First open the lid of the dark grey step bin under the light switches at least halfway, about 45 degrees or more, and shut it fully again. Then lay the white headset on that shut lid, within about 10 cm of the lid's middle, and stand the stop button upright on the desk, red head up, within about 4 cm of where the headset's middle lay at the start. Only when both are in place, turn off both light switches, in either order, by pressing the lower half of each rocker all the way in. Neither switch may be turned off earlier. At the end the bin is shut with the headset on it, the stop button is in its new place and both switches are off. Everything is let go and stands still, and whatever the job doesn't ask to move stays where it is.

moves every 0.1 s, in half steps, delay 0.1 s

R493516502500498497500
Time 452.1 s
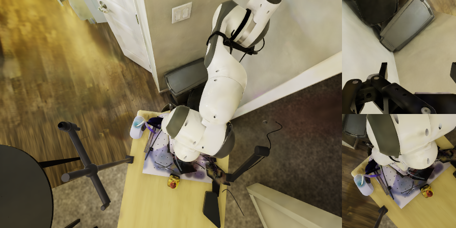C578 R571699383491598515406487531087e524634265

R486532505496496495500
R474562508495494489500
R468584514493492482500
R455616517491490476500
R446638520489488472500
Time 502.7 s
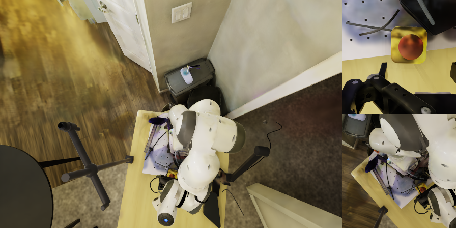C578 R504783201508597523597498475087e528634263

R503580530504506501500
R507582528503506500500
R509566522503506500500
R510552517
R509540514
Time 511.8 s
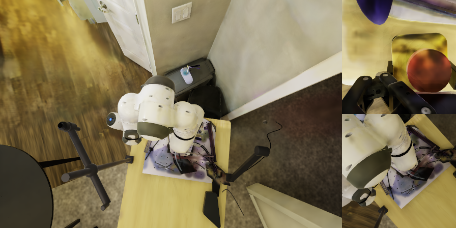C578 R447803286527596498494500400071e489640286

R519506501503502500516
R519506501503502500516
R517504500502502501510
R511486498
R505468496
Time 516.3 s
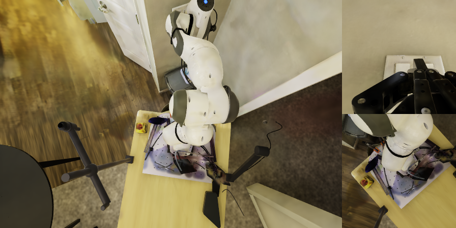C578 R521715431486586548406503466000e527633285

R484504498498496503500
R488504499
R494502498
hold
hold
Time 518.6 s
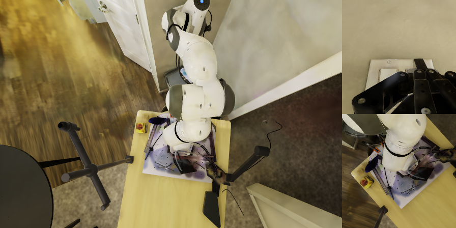C578 R514721433482588545407500463000e524634291

R495510521
R496508522
R498506523
R497504520
R498500523504502498500
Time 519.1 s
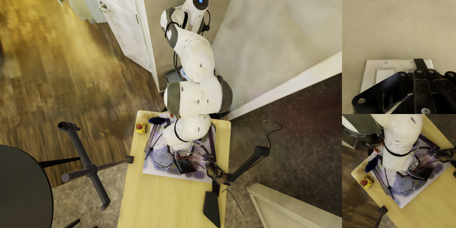C578 R512723436480588544407498462000e523634294

R498500523506502499500
R500498520506502499500
R499500522
R498500523
R500500520
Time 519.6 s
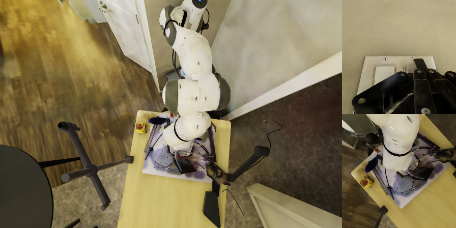C578 R511723438480587545407499462000e522635296

R499500522
R497498525
R498498523
R500500500500500500500
hold
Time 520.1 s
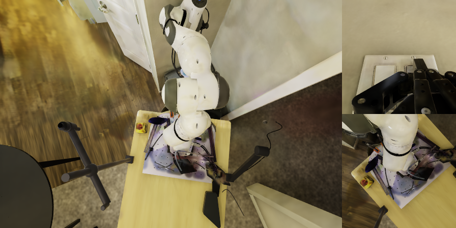C578 R511723439480587544408498462000e521635296

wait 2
R504500495
R505500489501500498500
R507498488
R512498484504502498500
R515498479
R517498477
R520498480
R525496483
R523496485
R524496488
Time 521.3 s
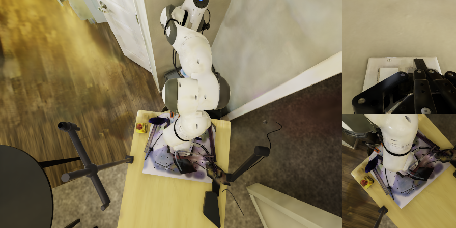C578 R514724438481587545407499463000e522635296

R523496489
R522496491
R522496494
R524496495
R521496495
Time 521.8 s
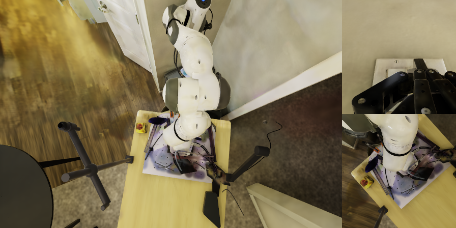C578 R517724438481587545407500462000e522635296

R521496498
R522496501
R522496501
R522496504
R524498505
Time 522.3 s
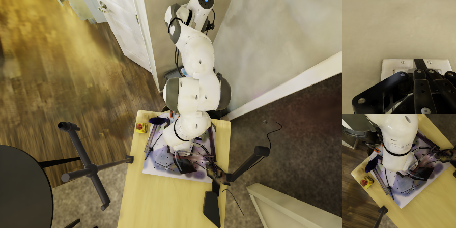C578 R520723439481587546407500462000e522635296

R521498505
R521500508
R519502511
R516502512
R511502515
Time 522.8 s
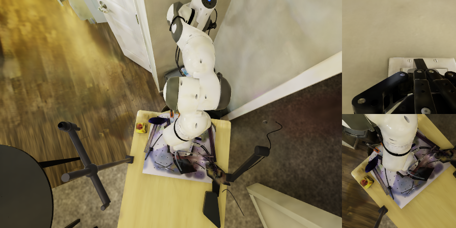C578 R522723440481587546407500462000e522635298

R505502516
R504502515
R504504515
R501504516
R500502517
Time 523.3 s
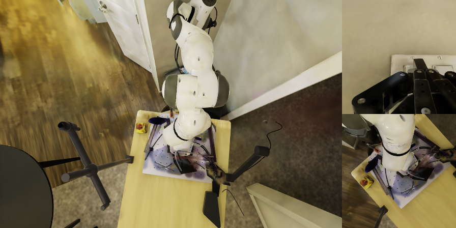C578 R522723442481587546407500462000e521636299

R499502519
R498500523
R500500500
R500500500500500500500
hold
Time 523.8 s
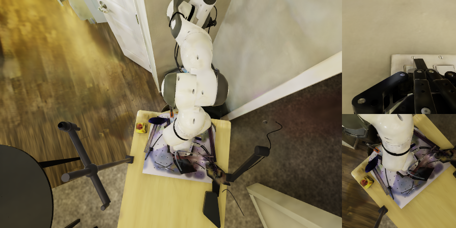C578 R522723443481587545407499462000e521636300

hold
R504498488
R509494477
R516478462500500500540
R521460444500500500540
R528434429500500500540
R529412417500502500540
R524408416499502502540
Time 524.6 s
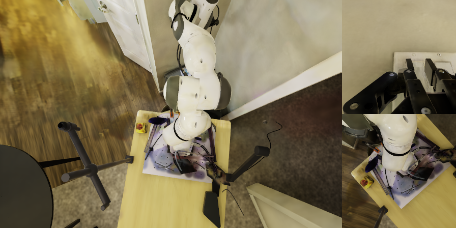C578 R525714438481587545408500461036e524635293

R522412419499502502540
R514436433499502502540
R511458448498504499537
R506484462498504499527
R504500471498504496518
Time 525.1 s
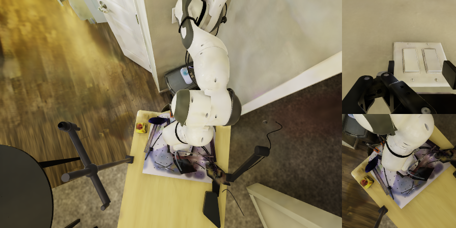C578 R527702431479586546408498460083e529633284

R505508476498504496508
R505508479498504496500
R507506480498504496500
R507504480498506496500
R506502482
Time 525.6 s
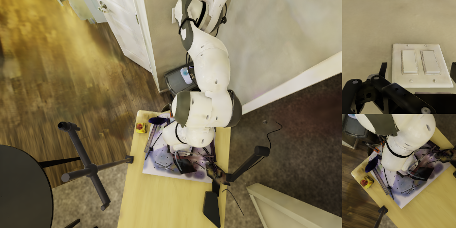C578 R527704430481587545408499461087e530633282

R502498487
R502498491
hold
hold
R499500504
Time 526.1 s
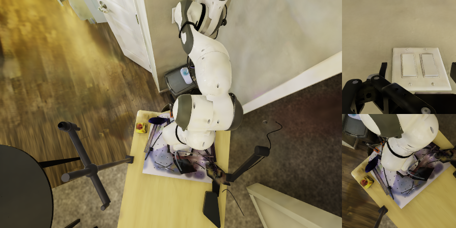C578 R527703427481587545407499462087e530633280

R500500507
R500500507
R502500507
R502500507
R502502507
R501502506
R501502506
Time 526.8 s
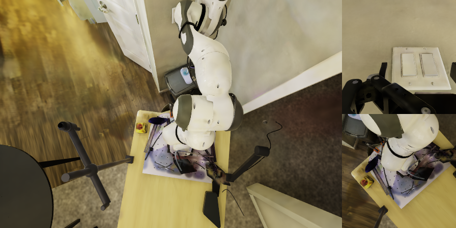C578 R527703428481587545407500463087e530633280

R502502504
R502502504
R500502503
hold
hold
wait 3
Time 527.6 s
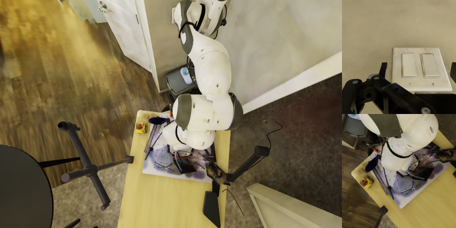C578 R527703428481587545407500463087e530633281

hold
hold
hold
hold
hold
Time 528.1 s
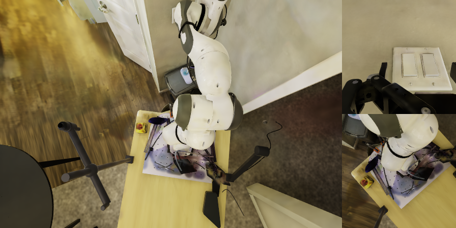C578 R527703428481587545407500463087e530633281

hold
hold
hold
hold
hold
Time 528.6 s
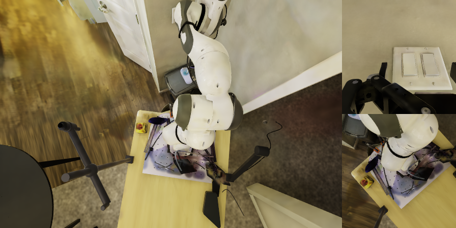C578 R527703428481587545407500463087e530633281

done
